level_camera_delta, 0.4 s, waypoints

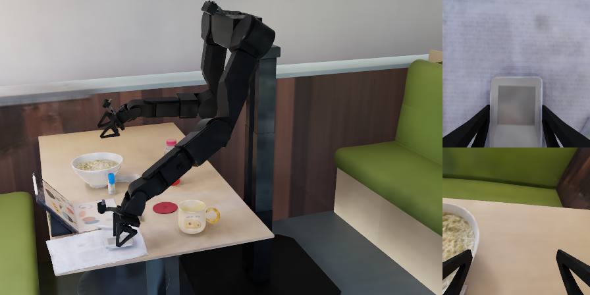R -509 702 2133, -84 52 -18, -30 -16 94, 99. L -331 855 1488, -42 90 -13, -31 0 95, 59. Base. Camera 879, 0 34 94, 100 0 0

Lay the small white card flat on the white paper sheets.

L503505499500500499460
